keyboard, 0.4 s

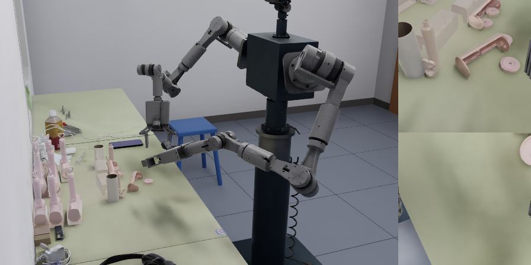R -172 729 1809, -1 98 -20, -100 0 3, 81. L -171 677 1562, -68 43 59, 66 0 76, 81. Base. Camera 846, 0 34 94, 100 0 0

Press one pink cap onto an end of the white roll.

B 20 4 0.0
